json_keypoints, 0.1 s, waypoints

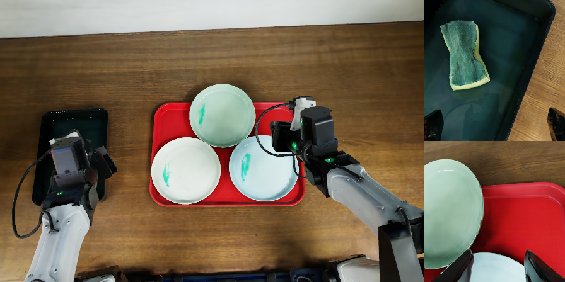R 371 -152 105, 69 25 -68, 5 -95 -30, 38. L 296 324 107, 57 24 -78, 45 -89 5, 79. Camera 21 21 916, 37 0 -93, -4 -100 -2
{"right": {"points": [288.4, -182.1, 186.8, 370.0, -124.4, 114.2, 372.8, -180.0, 96.6]}, "left": {"points": [227.6, 294.9, 200.9, 318.4, 279.3, 109.5, 274.3, 367.8, 104.2]}}

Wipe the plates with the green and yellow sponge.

{"right": {"points": [321.7, -167.9, 182.4, 398.5, -106.9, 108.5, 402.1, -155.8, 90.3]}, "left": {"points": [257.4, 317.1, 198.6, 340.4, 314.4, 100.1, 286.8, 391.4, 97.5]}}
